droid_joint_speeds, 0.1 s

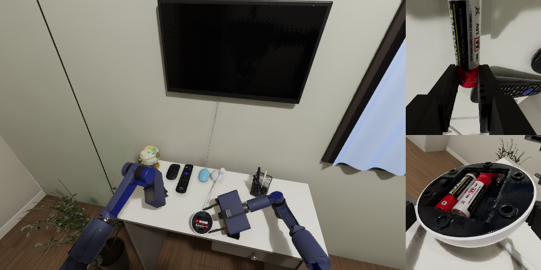R joints -70 91 88 -51 69 88 -137, 462 -42 43, -12 93 -35, 85 27 44, 79. L joints 49 110 -75 -59 -2 79 -124, 585 150 53, 34 -28 -90, 93 22 28, 13. Base. Camera 40 -3 783, 80 -2 -59, -2 -100 1

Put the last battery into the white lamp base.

[0.00, 0.00, 0.00, 0.00, 0.00, 0.00, 0.00, 0.19, 0.10, 0.00, 0.16, -0.20, 0.03, 0.01, -0.02, 1.00, 0.000, 0.000, 0.00]
